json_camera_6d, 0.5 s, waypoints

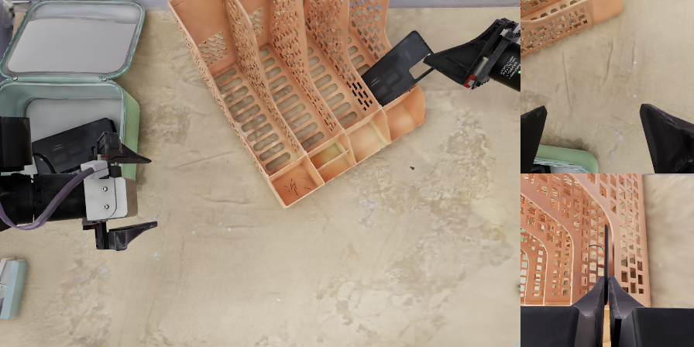R 296 -200 603, -70 -58 42, 66 -31 68, 3. L -166 29 526, 81 -4 58, 13 99 -11, 88. Camera 713, -2 -13 -99
{"right": {"position": [0.296, -0.200, 0.603], "rotation": [0.268, -0.755, -0.599, 0.664, -0.306, 0.683], "gripper": 0.003}, "left": {"position": [-0.166, 0.029, 0.526], "rotation": [0.567, -0.165, -0.807, 0.127, 0.986, -0.112], "gripper": 0.088}}

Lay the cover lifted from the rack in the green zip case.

{"right": {"position": [0.294, -0.216, 0.491], "rotation": [0.298, -0.716, -0.632, 0.670, -0.315, 0.673], "gripper": 0.000}, "left": {"position": [-0.166, 0.029, 0.526], "rotation": [0.567, -0.165, -0.807, 0.127, 0.986, -0.112], "gripper": 0.088}}
